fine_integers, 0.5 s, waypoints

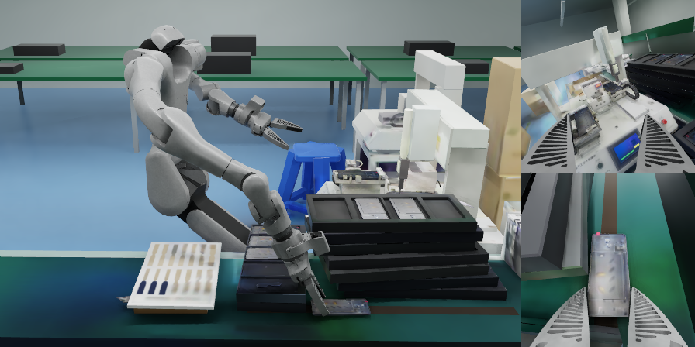R 644 -366 25, 43 16 -89, 35 -94 0, 71. L 367 255 307, 94 -1 -35, -11 -96 -27, 119. Camera 948 -1736 922, -32 88 -34, 94 34 0
64352,-36582,2456,-29232,-5302,-7161,7135,36665,25541,30677,-24282,3653,-16917,11895

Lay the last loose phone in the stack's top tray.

65638,-39725,10746,-29068,-5780,-7389,5962,36665,25541,30677,-24282,3653,-16917,11894
